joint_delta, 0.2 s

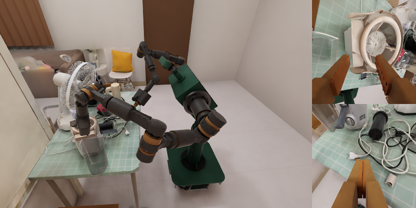R joints 56 92 142 116 24 -57 -48, 550 16 155, 64 45 -63, 44 -88 -17, 0. L joints -71 61 17 -63 -124 73 -51, 786 312 261, 31 -39 -87, 25 -85 47, 29. Base. Head 8 52. Camera 460 929 808, -7 -82 -56, -100 8 0

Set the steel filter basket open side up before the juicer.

L504514502514498502503499 B500500498
